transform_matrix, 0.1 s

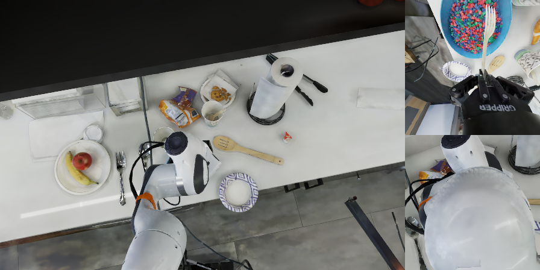R 532 -207 134, 1 -31 -95, 100 -7 3, 9. Camera 322 -159 1265, 27 -2 -96, -8 -100 0
matrix: 0.077 0.997 0.011 0.532 0.949 -0.070 -0.308 -0.207 -0.306 0.034 -0.951 0.134; gripper: 0.009

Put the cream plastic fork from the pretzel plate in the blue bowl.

matrix: 0.075 0.997 0.031 0.512 0.955 -0.063 -0.290 -0.191 -0.287 0.051 -0.956 0.116; gripper: 0.000
